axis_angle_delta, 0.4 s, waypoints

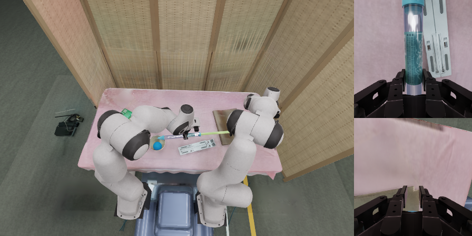R 472 -571 119, -29 -6 -95, -94 -17 30, 21. L 379 -52 113, 0 0 -100, -98 -18 0, 26. Camera -171 -36 1248, 52 4 -85, 8 -100 1

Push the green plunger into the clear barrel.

right position: 0.1 0.1 -0.9; rotation: 0.54 -0.78 -0.33 0.1; gripper: 2.1
left position: 0.0 0.0 0.0; rotation: -0.10 -0.16 0.98 0.1; gripper: 0.0
